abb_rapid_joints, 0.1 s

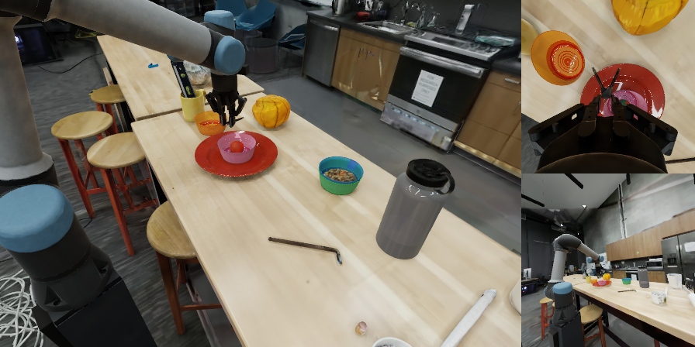R joints -186 -78 105 -117 -90 -26, 550 76 98, 0 0 -100, 34 -94 0, 20. Camera -4 -547 522, 60 52 -61, 66 -75 0
MoveAbsJ [-185.9,-78.0,104.6,-116.7,-90.3,-25.9], vmax, fine, tool0;
g_MoveTo 20.4;

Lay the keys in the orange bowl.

MoveAbsJ [-175.0,-72.3,100.0,-117.6,-89.9,-15.4], vmax, fine, tool0;
g_MoveTo 0.0;
